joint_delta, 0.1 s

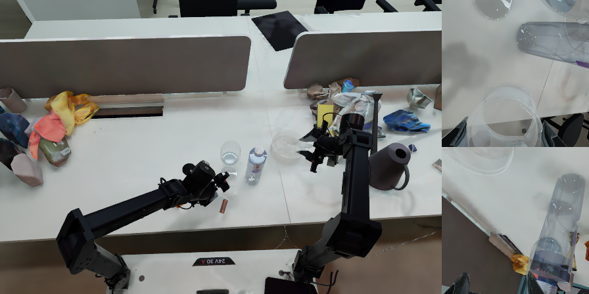R joints -19 86 89 -66 -38 94, 363 -314 244, 49 48 -73, -87 35 -35, 39. L joints -53 89 66 -25 3 -78, 252 -42 147, 35 -56 -75, 29 -70 65, 50. Camera -115 -13 983, 55 -3 -84, -4 -100 1

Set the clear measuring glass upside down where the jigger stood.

R483651641432592582499 L462504482373351664486
